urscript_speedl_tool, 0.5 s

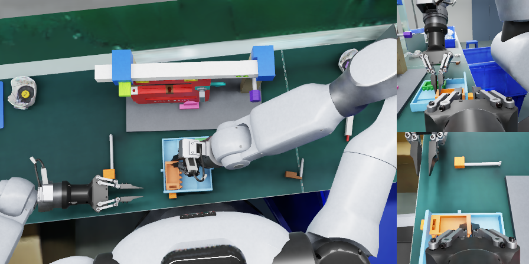R -69 1239 126, -50 87 -3, -6 0 100, 8. L -150 1181 44, 97 26 4, 4 0 -100, 20. Camera 1273, 0 99 17, 100 0 0

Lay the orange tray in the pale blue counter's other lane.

speedl(in_tool([-0.004, -0.001, 0.023, 0.00, -0.01, 0.00]), a=5) # right
rq_move(255) # right
speedl(in_tool([0.000, 0.000, 0.000, 0.00, 0.00, 0.00]), a=5) # left
rq_move(200) # left
